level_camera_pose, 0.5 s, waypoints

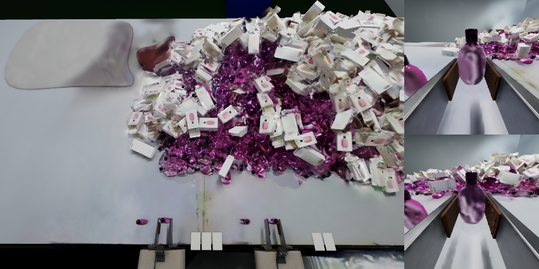R 246 719 -8, 0 2 100, 100 1 0, 35. L -137 718 -5, -1 4 100, 100 -2 1, 35. Camera 773, -1 90 43, 100 1 0
R561680248500502600600501500035 L466680249499504600600498501035

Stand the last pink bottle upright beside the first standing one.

R561685247500502600600501500024 L466687247500503600600500500024
